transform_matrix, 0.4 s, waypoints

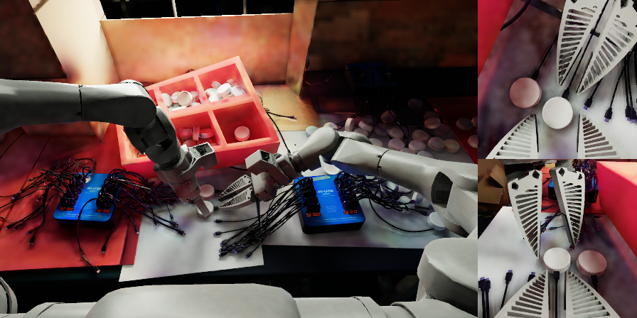R 460 17 35, -9 80 -59, 99 10 -1, 21. L 449 80 45, 10 -17 -98, -87 -50 0, 57. Camera -34 -32 801, 65 0 -76, -2 -100 -2
right matrix: -0.055 0.995 -0.086 0.460 0.588 0.102 0.802 0.017 0.807 -0.007 -0.591 0.035; gripper: 0.021
left matrix: 0.491 -0.865 0.102 0.449 -0.848 -0.502 -0.171 0.080 0.199 -0.003 -0.980 0.045; gripper: 0.057

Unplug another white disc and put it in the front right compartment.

right matrix: -0.045 0.996 -0.073 0.459 0.588 0.085 0.805 0.016 0.808 -0.007 -0.589 0.030; gripper: 0.022
left matrix: 0.476 -0.874 0.098 0.452 -0.857 -0.486 -0.172 0.075 0.198 -0.002 -0.980 0.021; gripper: 0.058
